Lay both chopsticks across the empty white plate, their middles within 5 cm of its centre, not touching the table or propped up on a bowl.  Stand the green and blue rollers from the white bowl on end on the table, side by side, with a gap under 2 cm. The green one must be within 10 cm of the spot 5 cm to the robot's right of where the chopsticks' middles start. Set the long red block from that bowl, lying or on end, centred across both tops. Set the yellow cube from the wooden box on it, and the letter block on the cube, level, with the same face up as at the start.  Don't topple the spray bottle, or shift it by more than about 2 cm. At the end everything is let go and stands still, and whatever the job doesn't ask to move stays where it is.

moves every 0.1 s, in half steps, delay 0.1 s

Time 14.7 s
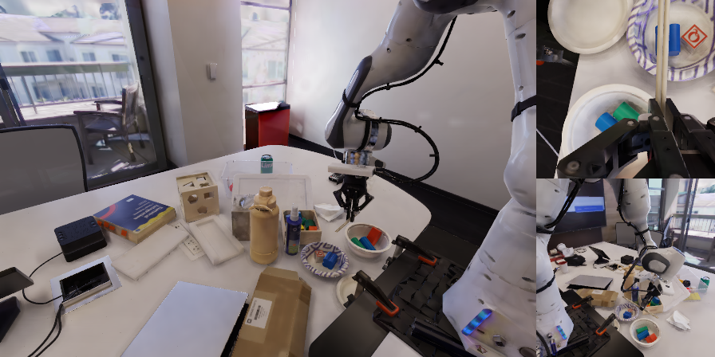C528 R569631421493591459420519557009e584474379

R488462402509512481491
R493466418509510485491
R497472414509510483491
R503478410509512481491
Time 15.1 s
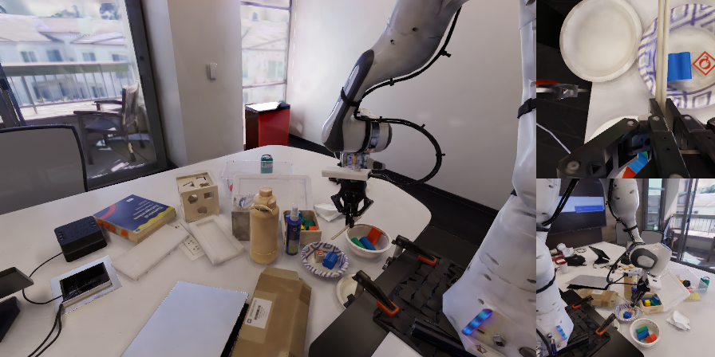C528 R566629411498591460424525560009e583470373

R506482399509514479491
R507484419509510483491
R512504425509510485491
R516524429509510487491
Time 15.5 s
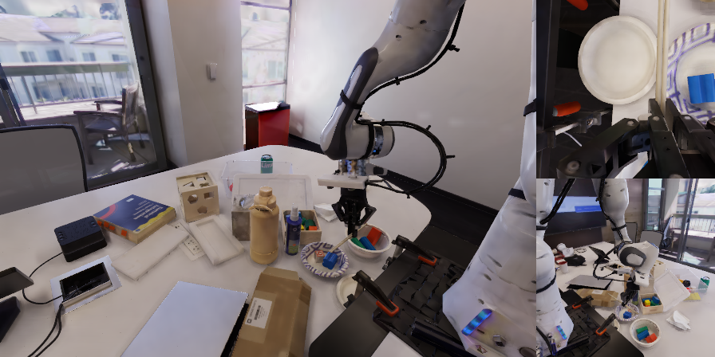C528 R565629397504591460431531565009e581467368

R518542425509510485491
R514538437507508490491
R511554447508506492491
R512570457508504494491
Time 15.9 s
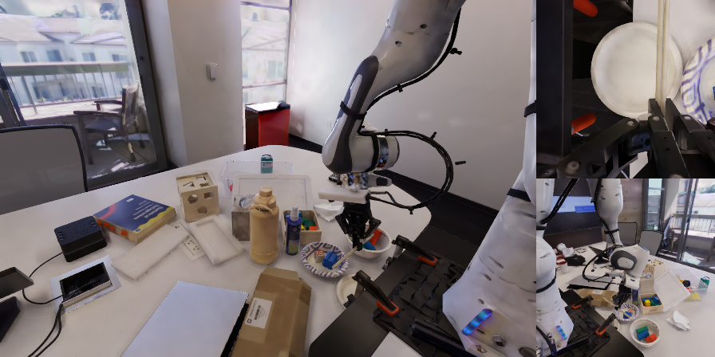C528 R567633389507592461434534567009e579468367

R514582461506504494491
R514574465506504494491
R515570473
R511562485
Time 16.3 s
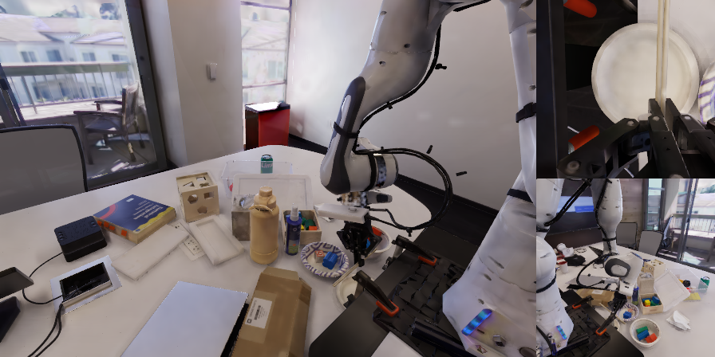C528 R569644383510592462438536570009e573475372

R506554494
R504546500
R504540500
R502532500502498506491
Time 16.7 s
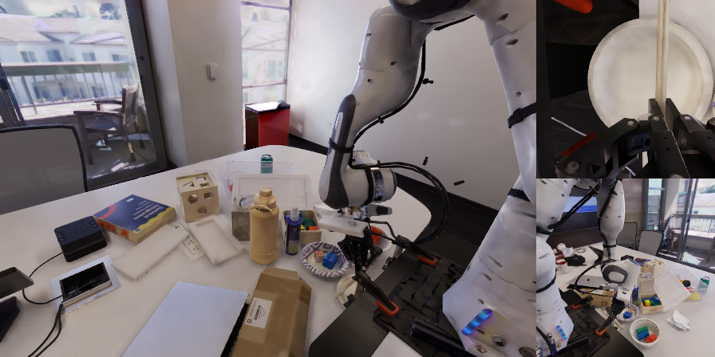C528 R570650382511592462439537570009e570480377

R500528500502498506491
R500524500504498506491
R500522500504498504491
R500522498504498504491
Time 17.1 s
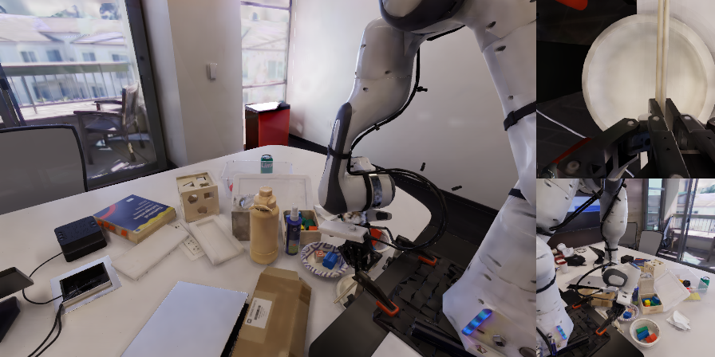C528 R570654381511592462439537570009e569483380

R500518498504498504491
R498512500504498504491
R498506502504498506491
R498502502504498506491
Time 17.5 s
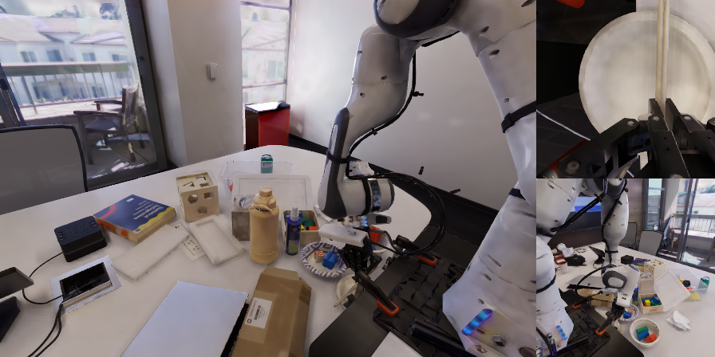C528 R570657381511592462439537570009e568486382

R498500502504498506491
R498500502504498504491
hold
R502498496
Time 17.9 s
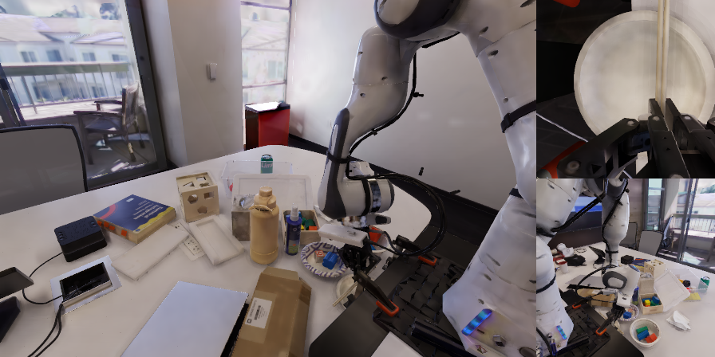C528 R570657382510592463438535570009e568486383

R504498494
R504496494
R502496496
hold
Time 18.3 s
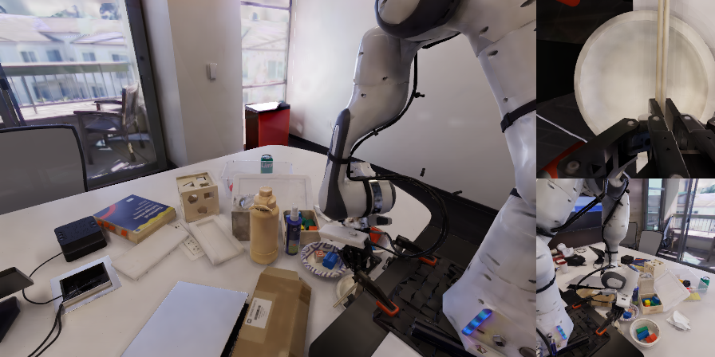C528 R570657381510593463438534570009e569486383

R500496502
R500496502
R500496502
R500502502
R500508502
R500510502
R500514502
R500514500
R500514500
R500514500498500500514
R498514500498500500513
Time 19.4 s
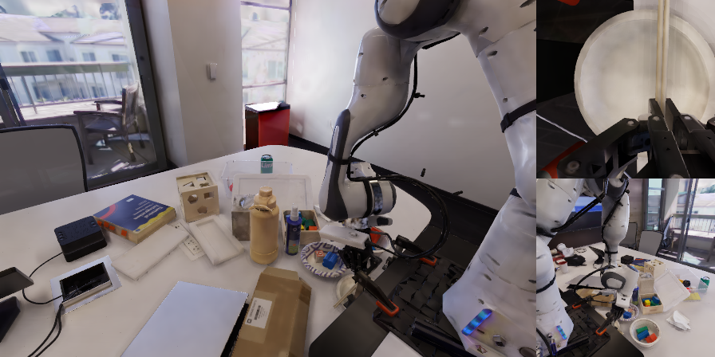C528 R570657381510593464438534570009e569486383

R498514500498500500513
R498512502498500500505
R496510504
R496508504
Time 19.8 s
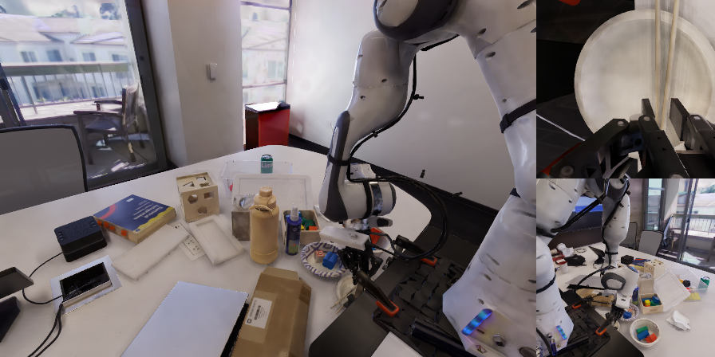C528 R570658381510592463438535570022e569487384

R498504502
hold
hold
R500496498
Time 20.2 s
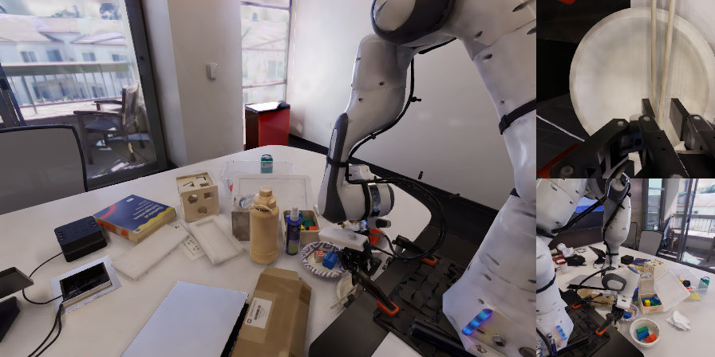C528 R570660381510592463438535570022e568488384

R500496498
R498472504
R498450508
R501440514502512500500
R507432518504524498500
R515434515506540494500
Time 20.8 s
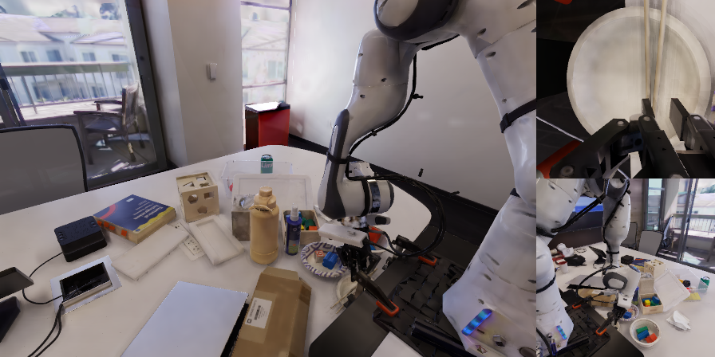C528 R570657384508593464439533572022e569486383

R519438513508550492500
R521444513508556492500
R521450515508558492500
R521454519508560492506
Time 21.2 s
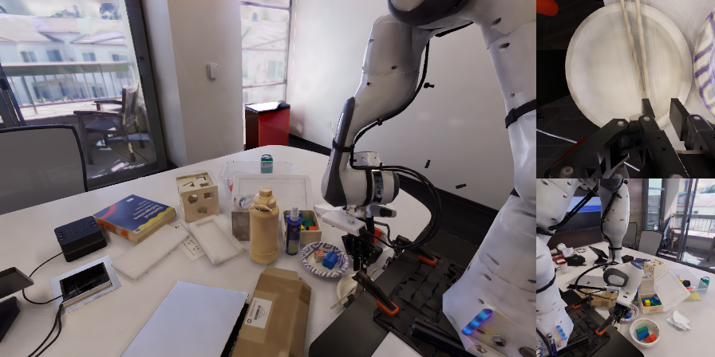C528 R572652388504594467457531585022e573481381

R521458521508560492506
R521460521510560491506
R519462523510560491500
R521464525512560491500
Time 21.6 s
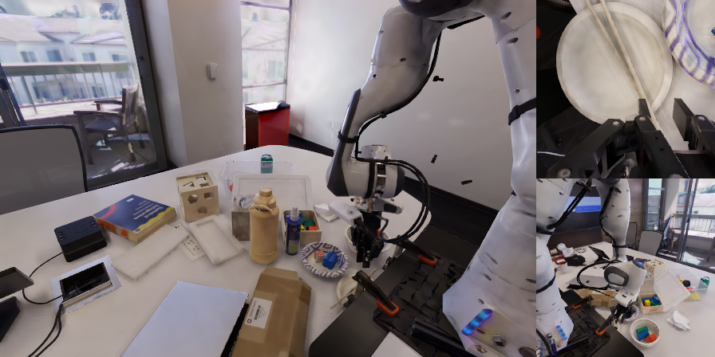C528 R575648393497596471487528595029e577478380

R522466527512558491500
R524466529512558491500
R524468531511558489500
R526468533511560489500
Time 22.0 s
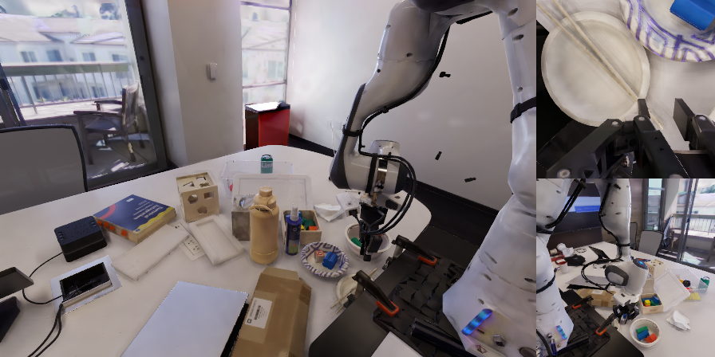C528 R577646397494597476511524596029e579476379

R526470535512560491500
R526472539512560491505
R528472542512560491505
R531476550512560491500
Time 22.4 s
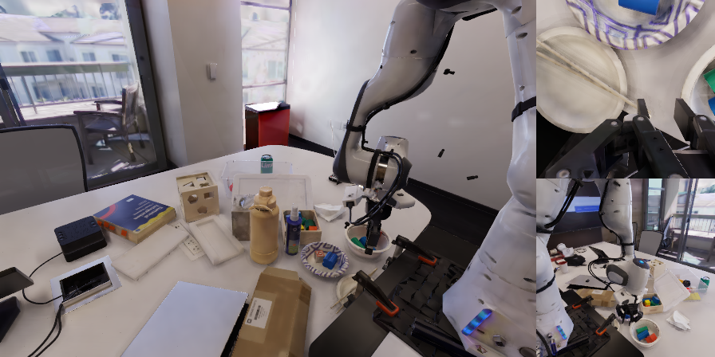C528 R581644403493598483538518591033e581475379

R529478558514560493500
R529484560514560493500
R530490562512560493500
R527498557512560493500
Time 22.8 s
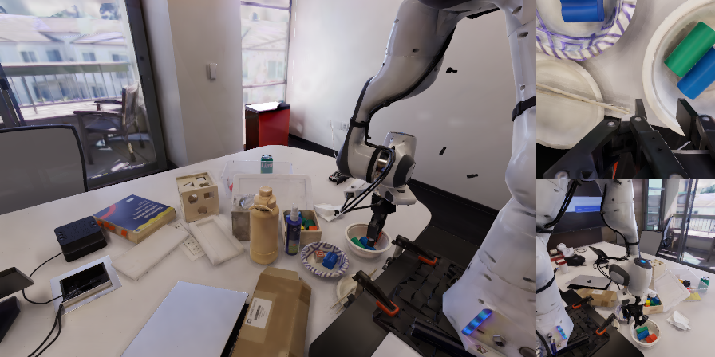C528 R586643410493599491562512577035e582475379

R527508553512560491500
R525520545511560489500
R518528537509556489500
R510528528508542492500
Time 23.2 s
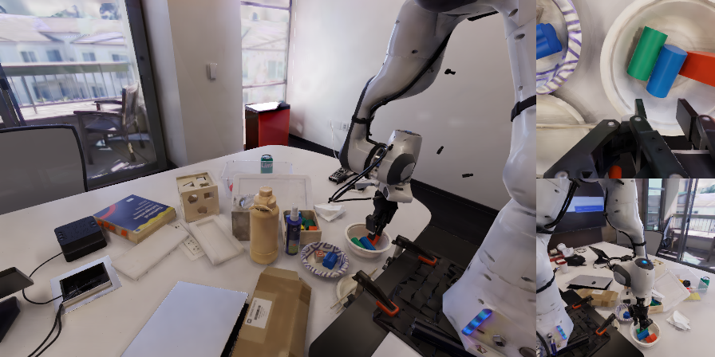C528 R590643417494600498582506557035e583476381

R505530522506532494500
R503528518504524496500
R503526516504520496500
R505524514504516496500
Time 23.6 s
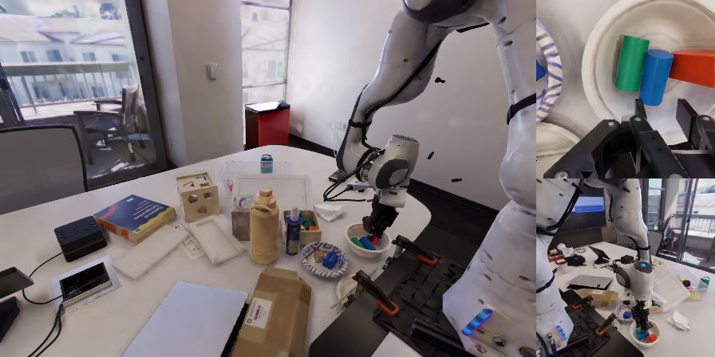C528 R591647419497600501590503544035e583480386

R505522514504514496500
R505522514504512496500
R505520514504510496500
R503514514504506498500
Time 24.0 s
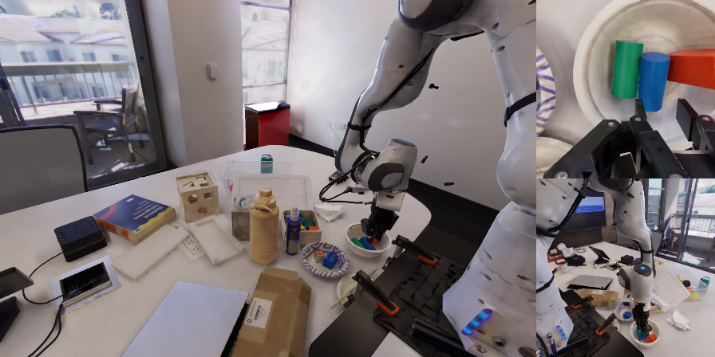C528 R592650419498600502593502537035e583484389

R503510512
R503504512
R503502510
R500500508
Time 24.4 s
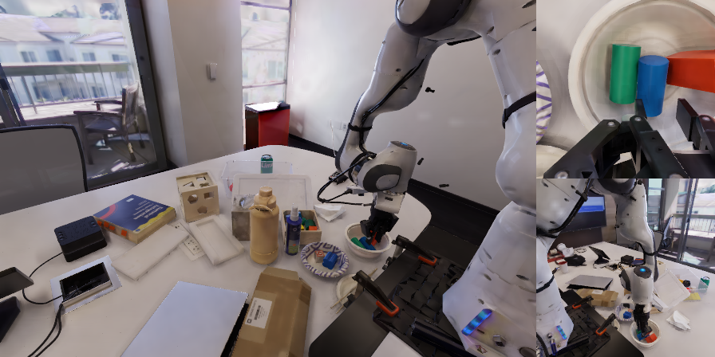C528 R592651420497600503594501535035e583485390

R500498506
R500498506
R502500504
hold
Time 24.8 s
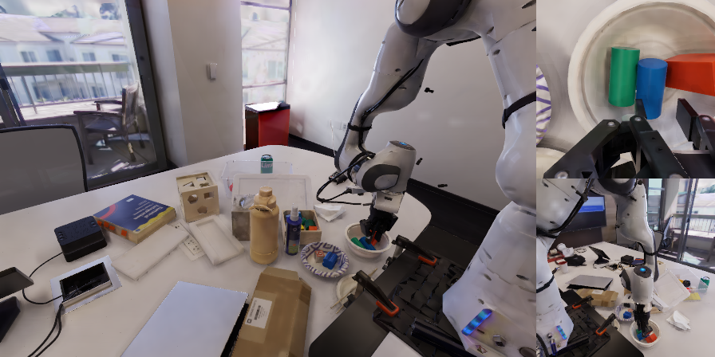C528 R592651421498600504594501535035e583486390

hold
hold
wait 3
R498514500498504492500
R496528500495506484500
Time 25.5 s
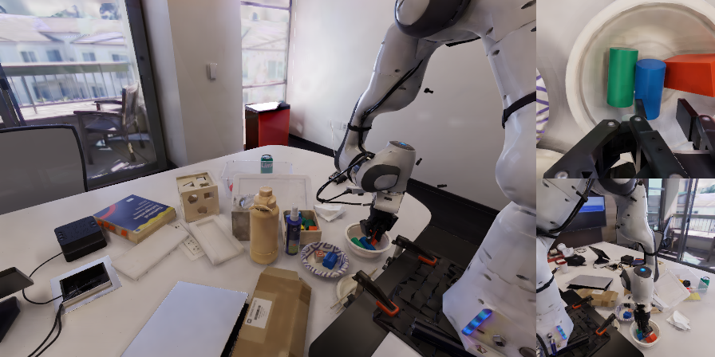C528 R592651421499600504594500535035e583486391

R494534500493506482500
R494538494493506480500
R493534490495506482500
R493530490495506486500
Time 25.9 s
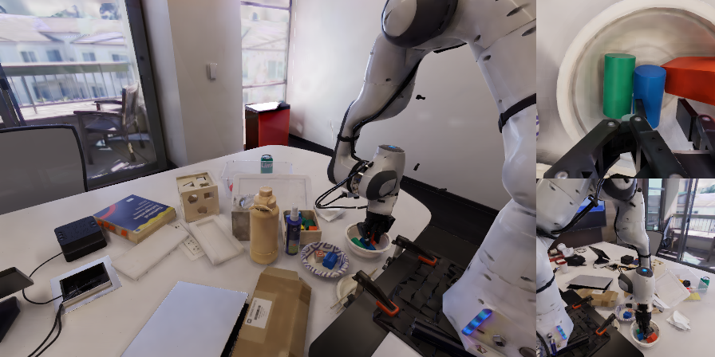C528 R592656422507600501594493533035e576490390

R494522494496506492500
R498520498496506496500
R496522498496504500500
R494520496
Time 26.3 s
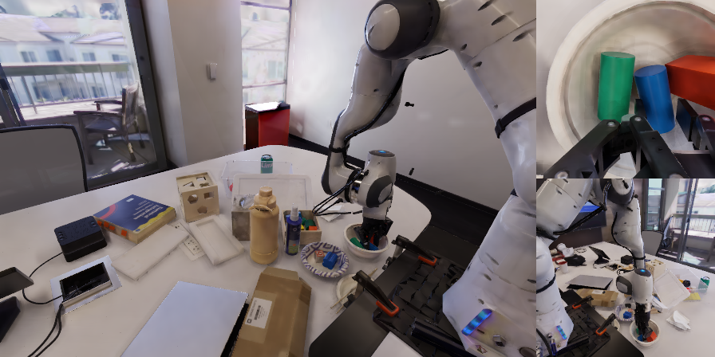C528 R592658421512599501594488532035e569493389

R494518496
R494520496
R494518496
R494518496
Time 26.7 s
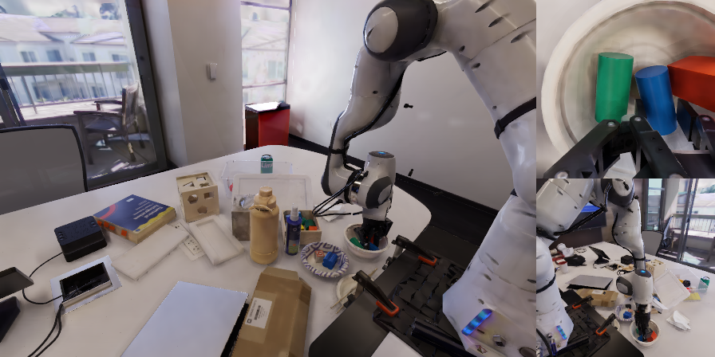C528 R593659422512599501594488532035e569494390

R494518496
R492516494
R492516494
R492514494
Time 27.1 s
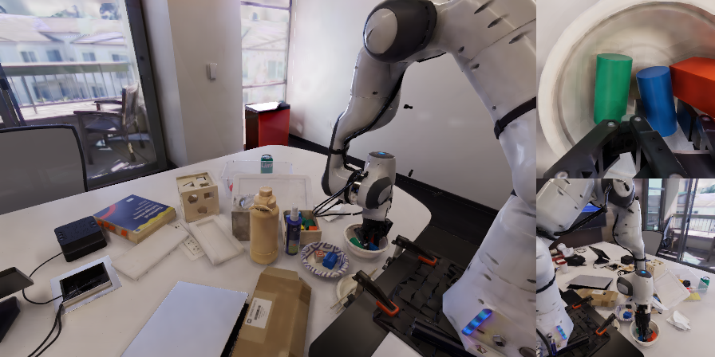C528 R593659422512599501594488532035e569495390

R492512494
R492512494
R492510494
R492510494
R492508494
R492508494
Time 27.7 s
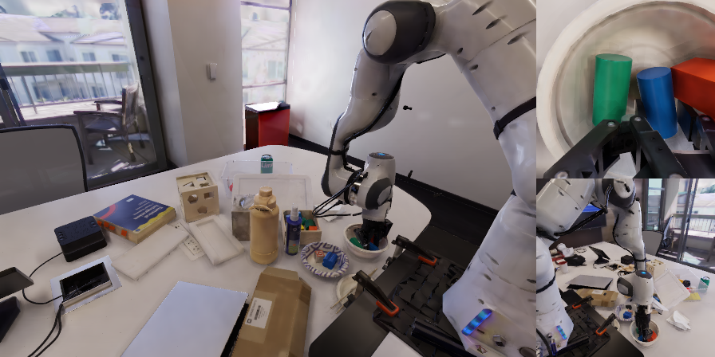C528 R593660422512599501594488532035e569496391

R492506494
R494502496
R496494500
R498492502
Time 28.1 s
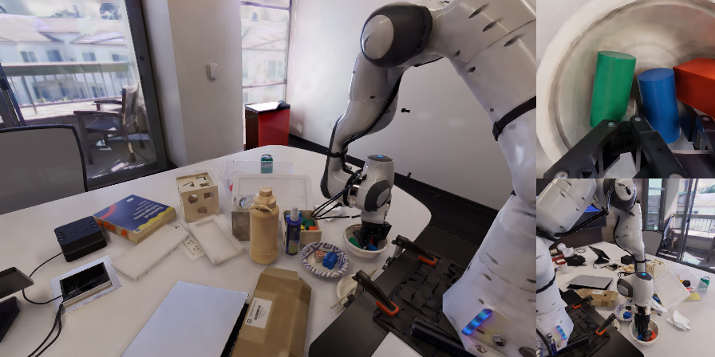C528 R592662421511599500594489532035e569497391

R498492502
R498492500
R498492500
R498492500
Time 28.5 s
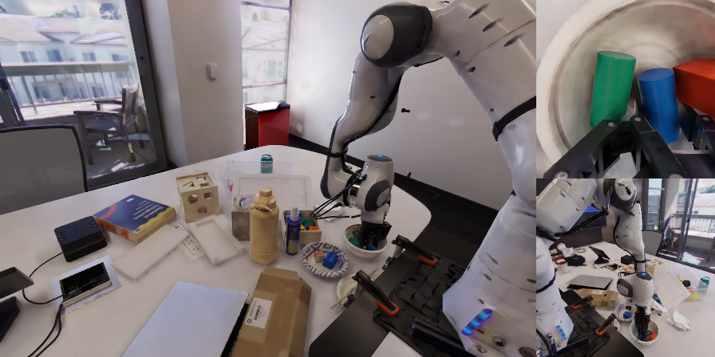C528 R592662421511599499594489531035e569497391

R498492500
R498492500
R498492500
R498492500500500500466
R500492500500500500466
R502492498500500500468
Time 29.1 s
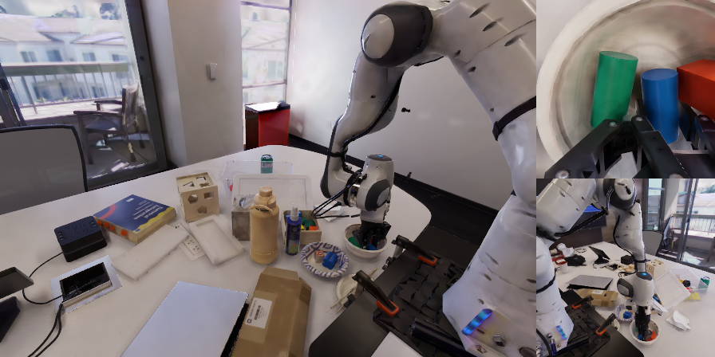C528 R591662421511599499595490531031e569497391

R506494498500500498470
R504494498500500498470
R504494496500500498470
R502494496
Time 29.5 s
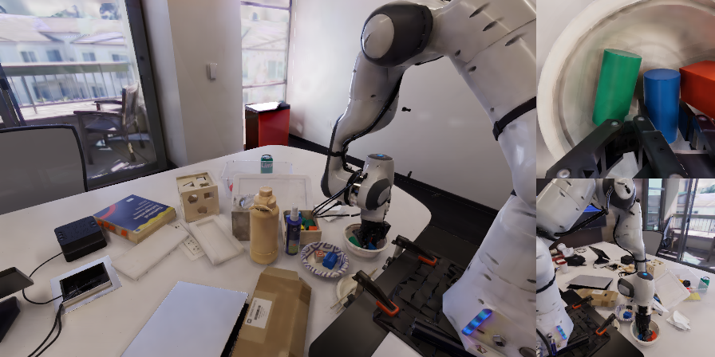C528 R592662422510599499595490531030e569496391

R500496496
hold
hold
R494478500502498500490
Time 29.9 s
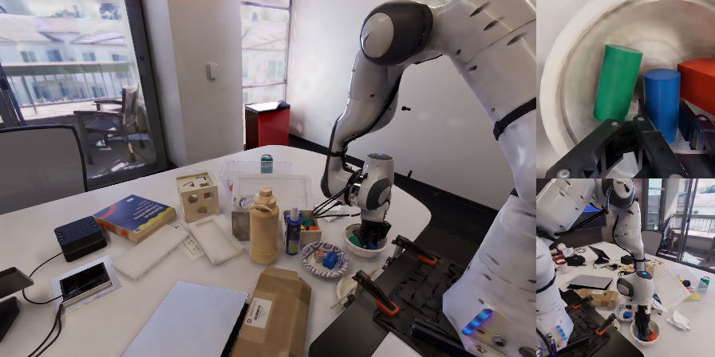C528 R592661421511599499595490531030e568496390

R490454503
R494432504507490512490
R496436502507490514490
R504434504509484520490
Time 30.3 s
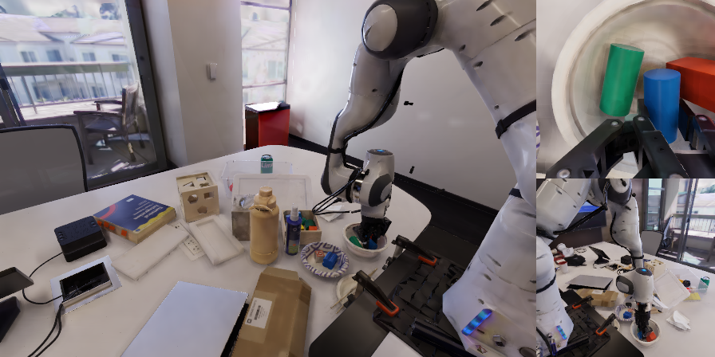C528 R590656421509600500594492533030e571491388

R519440511511484517490
R525446515513482517490
R521456519513482515490
R515454523517476521490
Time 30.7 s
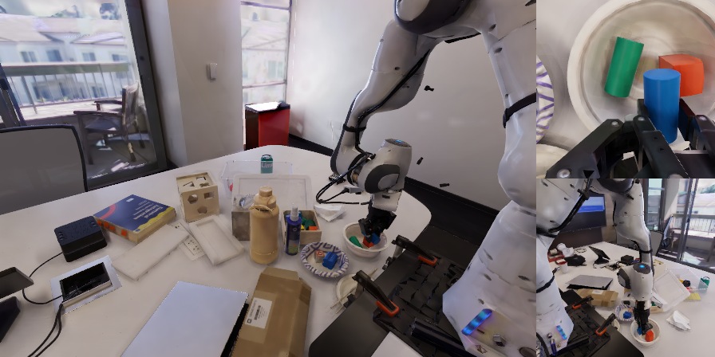C528 R593647421500600505592498539030e583483388

R502460530522468529490
R500462534524464535490
R504466534526464535490
R506470530526464535490
